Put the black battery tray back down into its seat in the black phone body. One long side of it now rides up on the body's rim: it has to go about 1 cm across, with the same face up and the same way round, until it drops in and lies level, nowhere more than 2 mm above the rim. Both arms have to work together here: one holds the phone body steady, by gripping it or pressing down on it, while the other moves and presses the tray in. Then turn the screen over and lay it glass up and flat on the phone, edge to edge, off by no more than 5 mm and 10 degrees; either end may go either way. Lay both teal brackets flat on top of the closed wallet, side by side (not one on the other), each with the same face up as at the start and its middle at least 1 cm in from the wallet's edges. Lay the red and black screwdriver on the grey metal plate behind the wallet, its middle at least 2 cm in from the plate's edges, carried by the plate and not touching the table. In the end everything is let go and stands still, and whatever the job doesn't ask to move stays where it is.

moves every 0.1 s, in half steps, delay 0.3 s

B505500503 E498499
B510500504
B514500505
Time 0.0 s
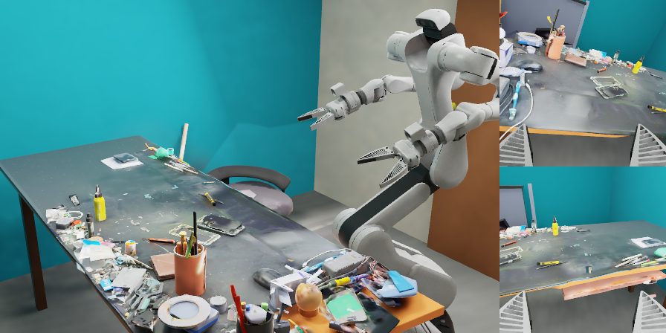C520 R556655793411535470467497594119e717615824 L598663672412540473459468585119e746614735 E500533

B518500505
B520500505
B521500505
B522500505
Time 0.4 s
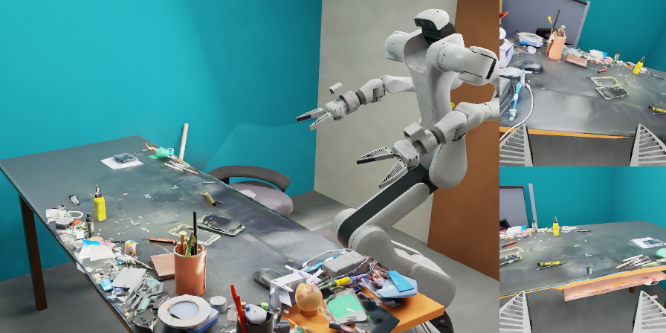C520 R554655792412535469466497594119e715615824 L597663671412540473459468585119e745614735 E500533

B522500506
B522500506
B522500506
B521500506
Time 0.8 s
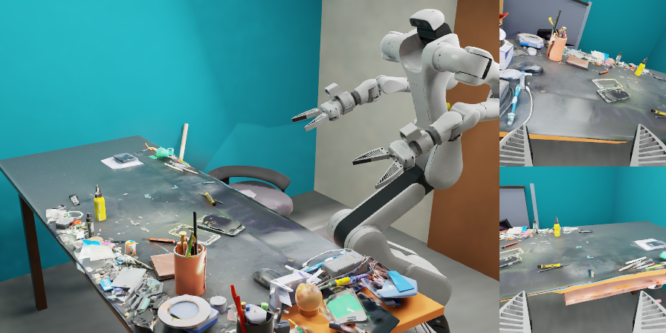C520 R549655789412535468465497594119e709615824 L594663669413540472458468585119e741614735 E500533

B521500505
B521500505
B521500505
B521500506
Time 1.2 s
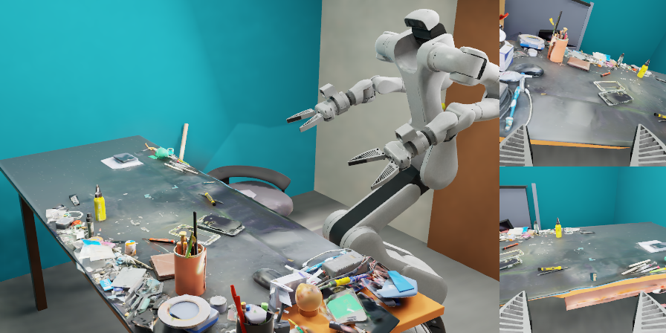C520 R544655787412535467464497593119e704615823 L590663667413540471457468584119e736614735 E500533

B522500506
B522500506
B522501506
B522501505
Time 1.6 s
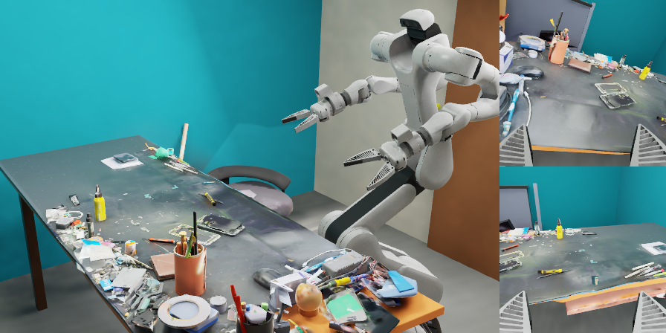C520 R539655785413535466463497593119e698615823 L586663666413540470456468584119e731614735 E500533

B521501505
B521501505
B521501506
B521501506
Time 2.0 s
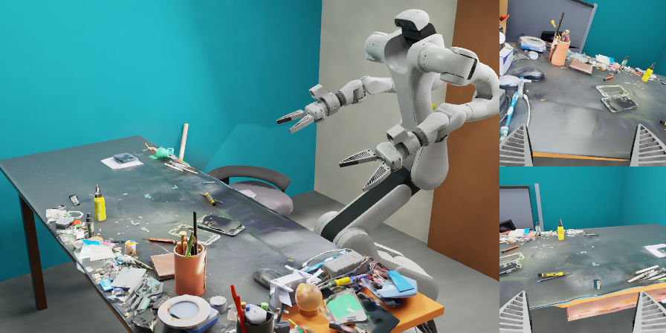C520 R534655782413535465462497592119e693615822 L582663664414540469455468583119e727614735 E500533

B521501506
B522501506
B522501505
B522501505
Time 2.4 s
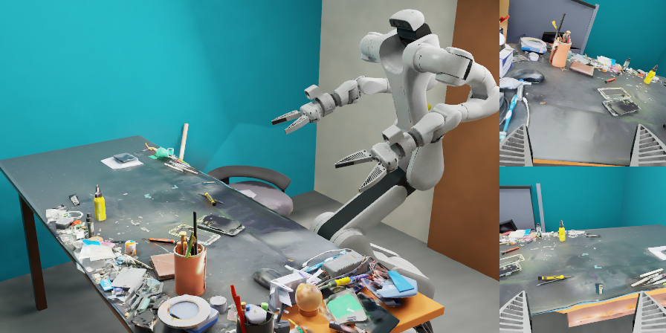C520 R529655780414535464461497592119e687615821 L579663662414540468454468583119e722614734 E500533

B522501505
B521501505
B521501506
B521501506
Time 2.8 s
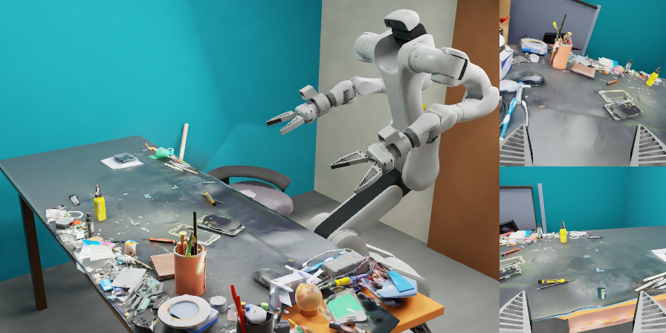C520 R524655777414535463460497592119e682615821 L575663660414540467453468582119e718614734 E500533

B521501506
B522501505
B522501505
B522501505
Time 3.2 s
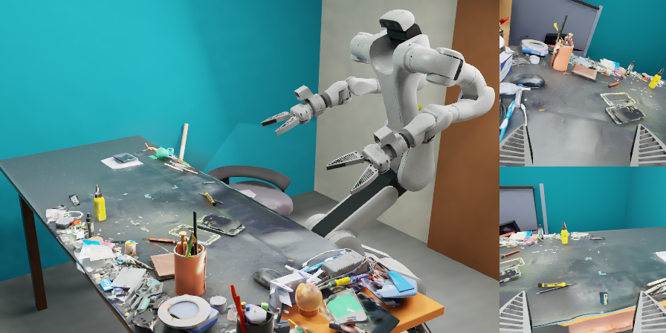C520 R519655774414535462459497591119e676615820 L571663658415540466452468582119e713614733 E500533

B522501506
B522501506
B521501506
B521501506
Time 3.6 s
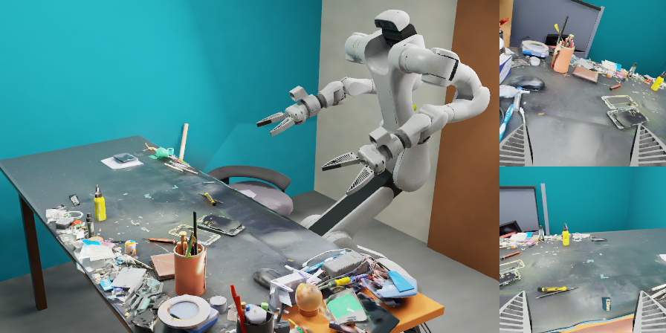C520 R514655772415535461458497591119e671615819 L568663655415540465451468581119e709614733 E500533

B521501506
B521501505
B522501505
B522501505
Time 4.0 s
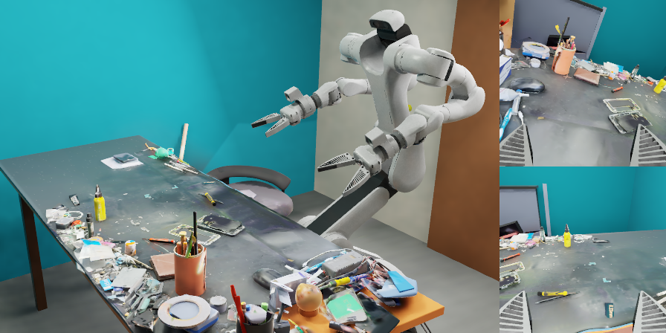C520 R509655769415535460457497590119e665615818 L564663653416540464450468581119e704614732 E500533

B522501506
B522501506
B522501506
B521501505
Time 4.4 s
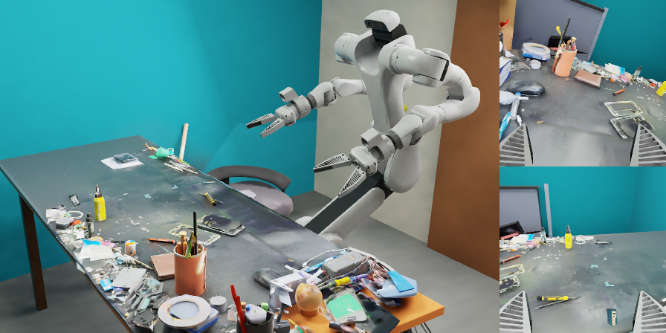C520 R504655766416535459456497590119e660615817 L560663651416540463449468580119e700614732 E500533

B521501505
B521501505
B521501506
B522501506
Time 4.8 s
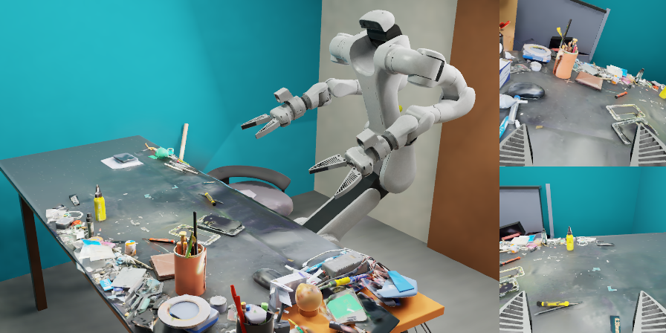C520 R499655763416535458455497589119e654615816 L557663649417540462449468579119e695614731 E500533

B522501506
B522501506
B522501505
B522501505
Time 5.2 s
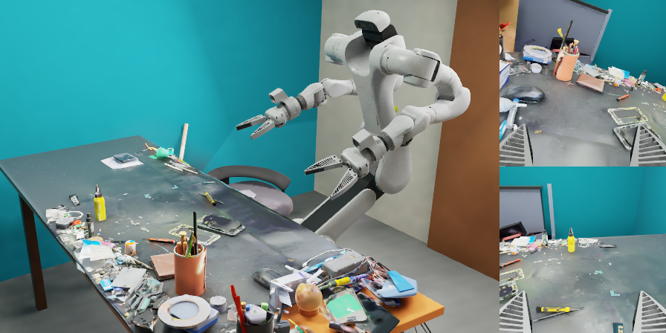C520 R494655760417535457454497589119e649615815 L553663647417540461448468579119e691614730 E500533

B521501505
B521501506
B521501506
B521501506
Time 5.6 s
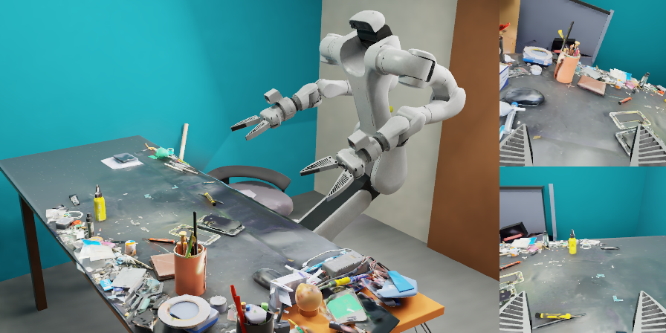C520 R489655757417535457453497588119e643615813 L550663644417540460447468578119e686614730 E500533

B522501506
B522501505
B522501505
B522501506
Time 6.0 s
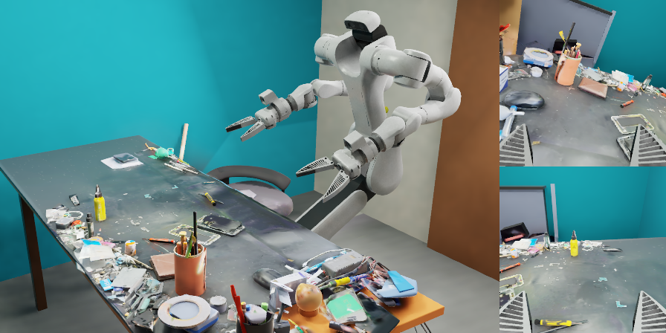C520 R485655754418535456452497587119e638615812 L546663642418540459446468578119e682614729 E500533

B522501506
B522501506
B521501506
B521501505
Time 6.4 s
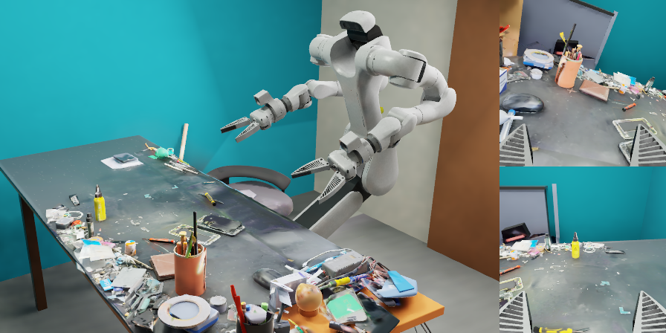C520 R480655751418535455451497587119e633615811 L543663639418540458445468577119e677614728 E500533

B521501505
B521501505
B522501506
B522501506
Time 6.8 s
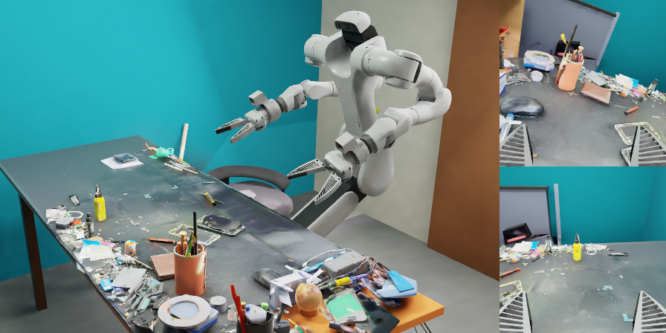C520 R475655748419535454450497586119e627615809 L540663637419540457444468576119e673614727 E500533

B522501506
B522501505
B522501505
B522501505
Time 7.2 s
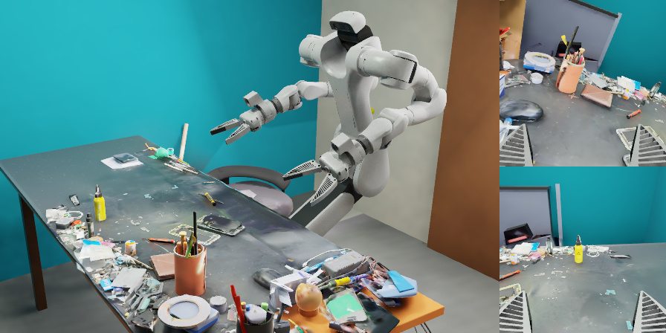C520 R471655744419535453449497586119e622615808 L536663634419540456443468576119e669614726 E500533

B522501506
B522501506
B521501506
B521501505
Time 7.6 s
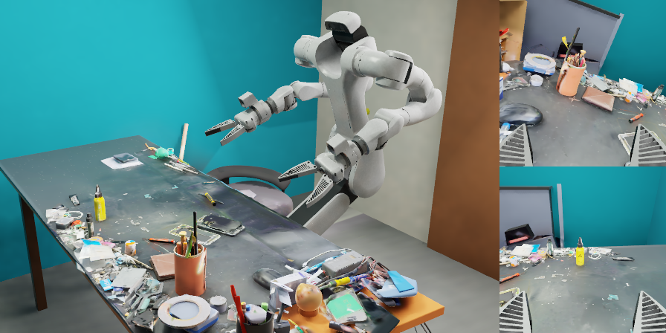C520 R466655741420535452448497585119e617615806 L533663632420540456442468575119e664614725 E500533

B521501505
B521501505
B522501506
B522501506
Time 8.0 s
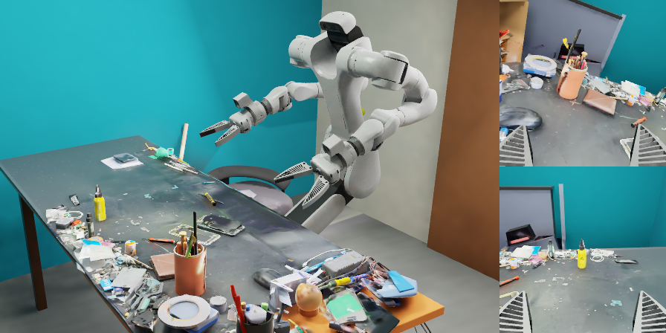C520 R461655738420535451447497585119e611615804 L530663629420540455441468574119e660614724 E500533

B522501506
B522501505
B522501505
B522501505
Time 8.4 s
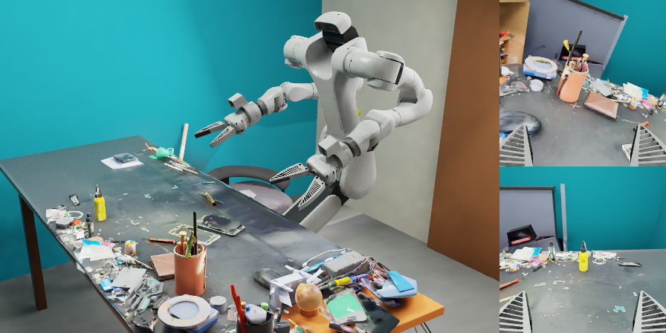C520 R457655734421535450446497584119e606615803 L526663627421540454441468574119e655614723 E500533

B522501506
B522501506
B522501506
B521501505
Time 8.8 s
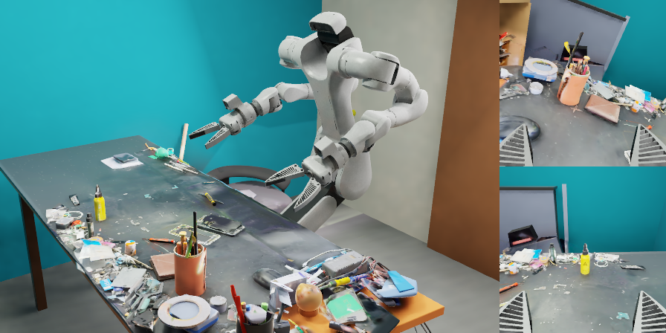C520 R452655731422535449445497583119e601615801 L523663624421540453440468573119e651614721 E500533

B521501505
B521501506
B521501506
B522500506
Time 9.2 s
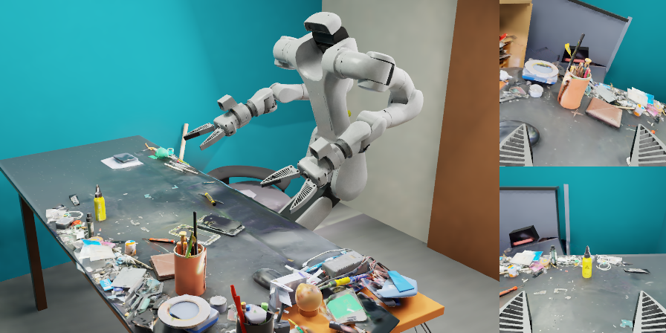C520 R448655727422535448444497583119e595615799 L520663621422540452439468572119e647614720 E500533

B522500505
B517500504
B512501502
B507501501
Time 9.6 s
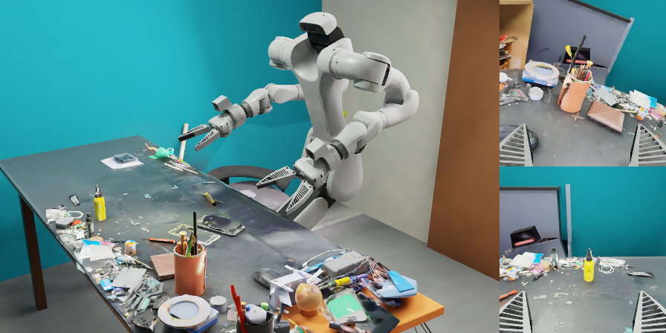C520 R444655724423535447443497582119e590615797 L517663619423540451438468572119e643614719 E500533

hold
hold
hold
hold
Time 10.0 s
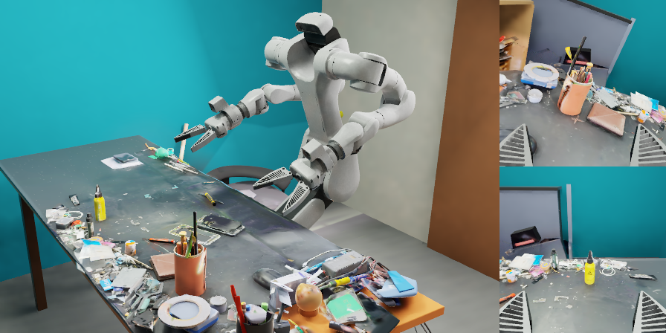C520 R441655722423535447442497582119e587615796 L514663617423540451438468571119e640615718 E500533

L470504509503512499460
L443510517503526499460
L436500517503526502462e508572409
L433504518502526501485e504570397
L429512520499530497494
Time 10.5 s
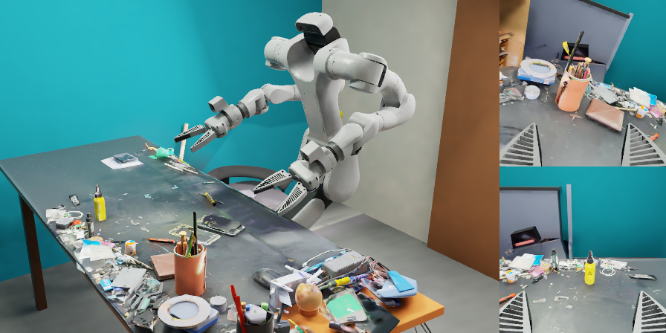C520 R441655722423535447442497582119e587615796 L512665618421542455441468574087e639619714 E500533

L433508518501526498500
L431506517499526497500
L428510517501528496500
L432508515499526497500
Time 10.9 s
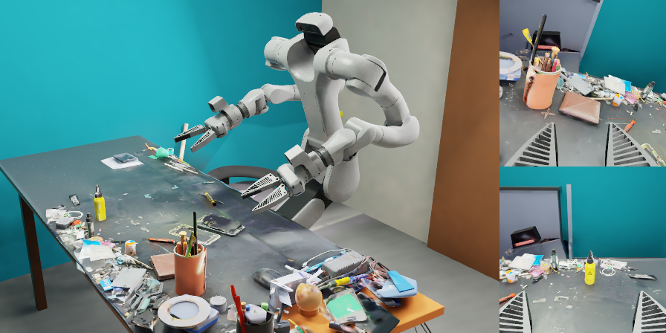C520 R441655722423535447442497582119e587615796 L499667622415544472455466583059e638633695 E500533

L431508514496526495500e458534386
L429514520496528492500e452526377
L433514513496526492500
L433514513494524491500
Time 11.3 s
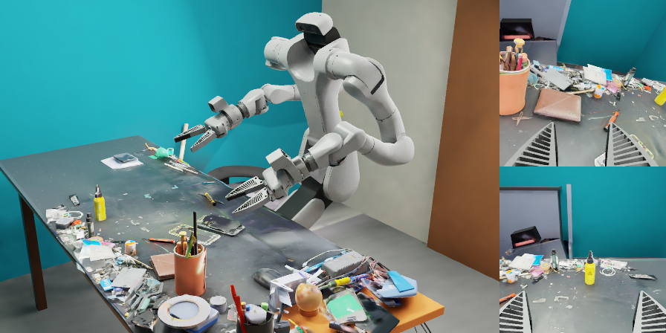C520 R441655722423535447442497582119e587615796 L487670625413547487470467589059e629644676 E500533

L431516517492524490500
L435514512492524490500e438492394
L435516507491522489500e434482394
L433520506489522488500
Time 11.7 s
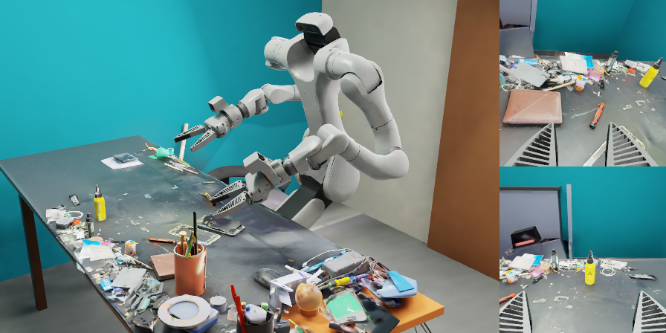C520 R441655722423535447442497582119e587615796 L473675629415553502484471594059e618648655 E500533

L438516507488520489500
L437514504488520489500
L435520504484520487500
L439516498484516487500
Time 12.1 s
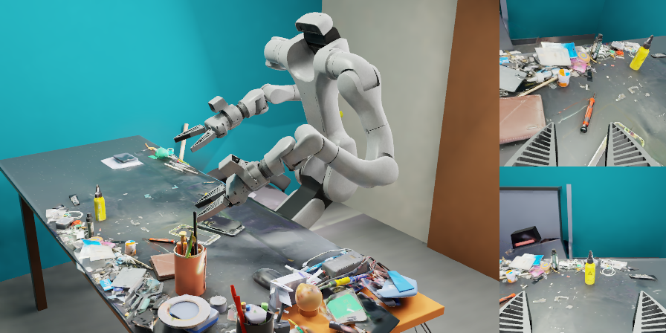C520 R441655722423535447442497582119e587615796 L461680633421560512498477597059e603646635 E500533

L439514498484516487500e414448431
L437516501484516487500e411440436
L440510489482512491500
L461498491491508496500
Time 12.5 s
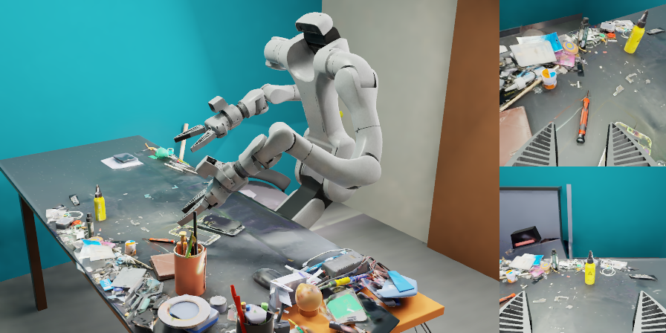C520 R441655722423535447442497582119e587615796 L449686637430569518510485598059e586640623 E500533

L468502493492504497500
L470514502493506496500
L471512504493506496500e461466479
L472504498494504498500e468464479
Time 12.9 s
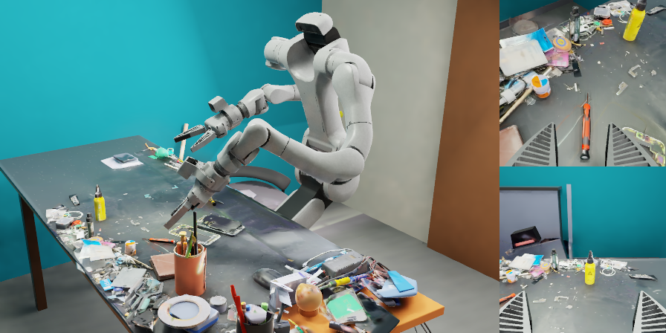C520 R441655722423535447442497582119e587615796 L440690637436575517517492598059e571631614 E500533

L477502492494502498500
L482504498
L486502503498502499500
L489504502497502498500e484476487
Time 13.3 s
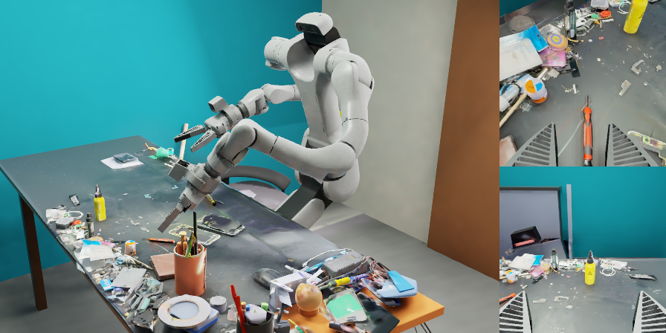C520 R441655722423535447442497582119e587615796 L436693638440578516521496598059e564626612 E500533

L489502502e486472486
L486498493497502501500
L488502497
L493502500
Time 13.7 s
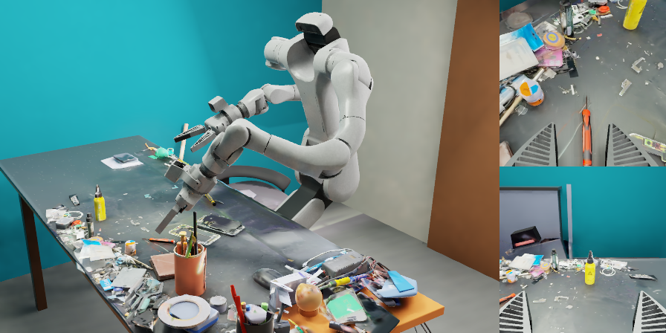C520 R441655722423535447442497582119e587615796 L434694639441580516522497598059e561623610 E500533

hold
Le494488494
Le494488494
L498496496
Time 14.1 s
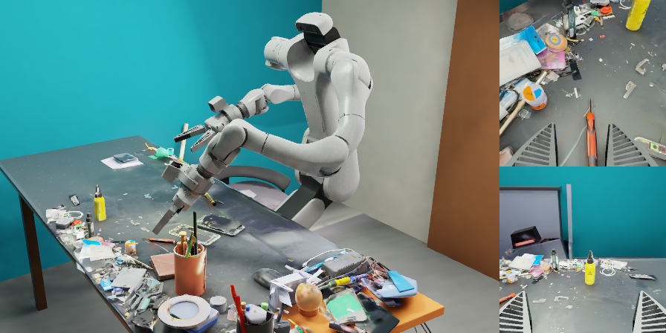C520 R441655722423535447442497582119e587615796 L432695638441580515523498597059e559621609 E500533

hold
hold
hold
hold
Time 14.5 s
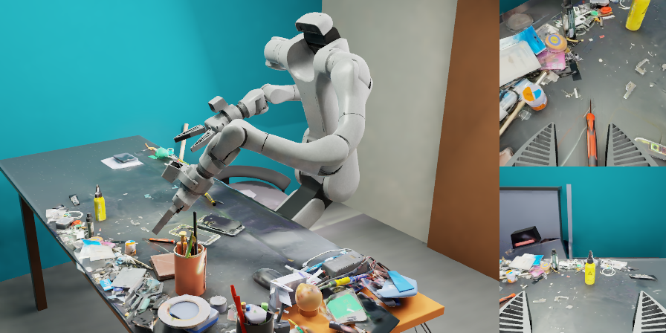C520 R441655722423535447442497582119e587615796 L432695638441580515523498597059e559620609 E500533

L498520511498500499471
L496536514498498499471
L496538517498498499488
L498530513
L499524509e497494498
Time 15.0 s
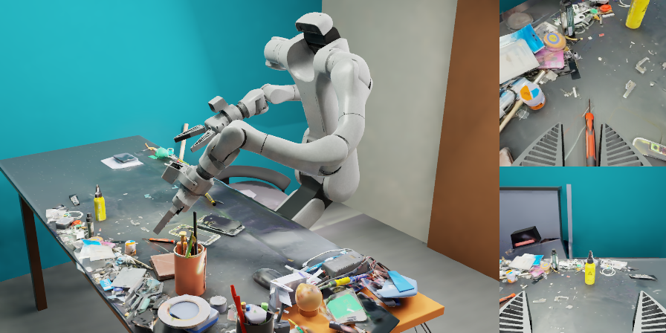C520 R441655722423535447442497582119e587615796 L431697639442580515522498597035e558620609 E500533

L498522503e497490493
L496514495
L498510499
L499512502
